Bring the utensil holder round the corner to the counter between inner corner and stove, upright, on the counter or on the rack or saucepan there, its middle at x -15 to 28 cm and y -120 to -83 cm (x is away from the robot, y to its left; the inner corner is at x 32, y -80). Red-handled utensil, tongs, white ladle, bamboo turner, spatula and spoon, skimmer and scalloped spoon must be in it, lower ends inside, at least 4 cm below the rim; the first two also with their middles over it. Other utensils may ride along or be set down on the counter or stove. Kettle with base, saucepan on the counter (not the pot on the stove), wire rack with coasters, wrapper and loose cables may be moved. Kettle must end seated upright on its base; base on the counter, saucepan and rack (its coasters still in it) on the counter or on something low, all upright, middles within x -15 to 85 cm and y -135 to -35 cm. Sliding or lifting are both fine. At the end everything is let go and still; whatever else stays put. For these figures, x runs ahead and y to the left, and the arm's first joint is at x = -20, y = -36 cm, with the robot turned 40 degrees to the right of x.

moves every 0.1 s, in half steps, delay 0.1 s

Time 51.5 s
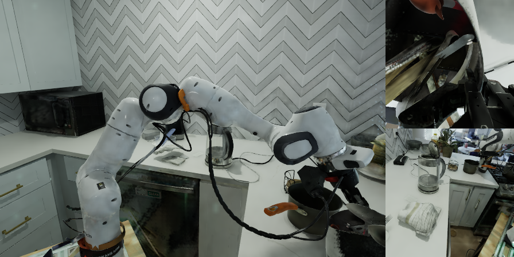C516 R621599377549584476529510595005e476525417

R493502501
R491502506
R491502506
R491502506
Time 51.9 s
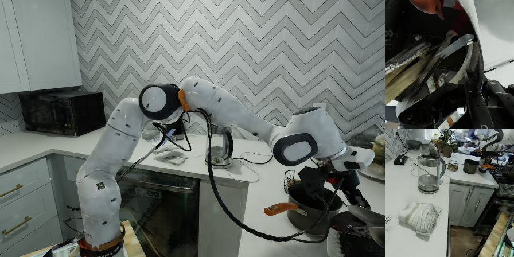C516 R621599377549584477529510595005e476525417

R493502504
R497502503501500501532
R499502501500500503532
R497504500500502503528
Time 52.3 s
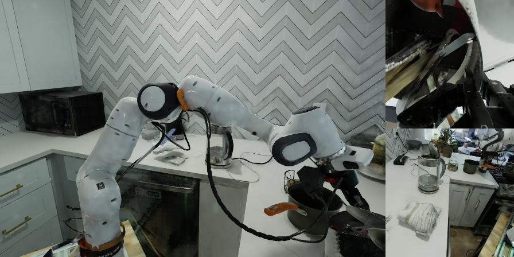C516 R621598377550583477528509596012e475524416

R492520500500502506520
R492532500500504508511
R492534500500504508500
R496528499500504506500
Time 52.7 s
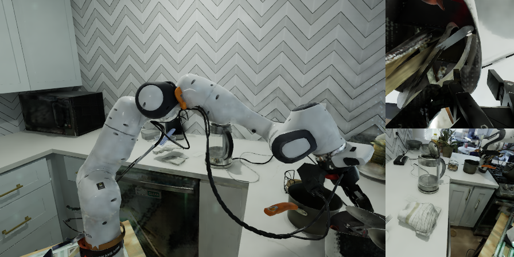C516 R620597377550584478528508596036e474524416

R501518499
R503510500
R503502500
R503496500
